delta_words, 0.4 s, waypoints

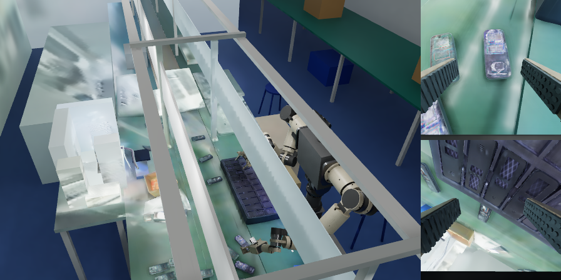R 209 1659 1895, -51 86 4, 58 38 -72, 76. L 216 1734 1257, -37 71 60, 85 0 53, 76. Camera 1777, 0 60 80, 100 0 0

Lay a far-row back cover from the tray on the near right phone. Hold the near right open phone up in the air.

R left 10 down 35 near 25 tipnear 7 cw 17 tipright 16 L right 0
